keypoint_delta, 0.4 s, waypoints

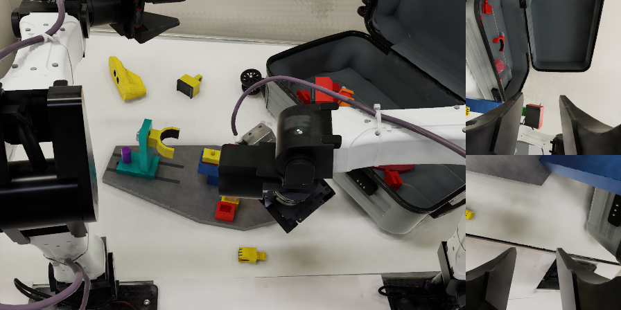R 191 577 382, 19 85 49, 71 -46 53, 44. L -51 374 617, 73 17 67, 14 -98 9, 38. Camera 710, 10 76 64, 99 -13 0

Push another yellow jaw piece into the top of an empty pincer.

R511475514462509377397555443 L500500500501496500499505499
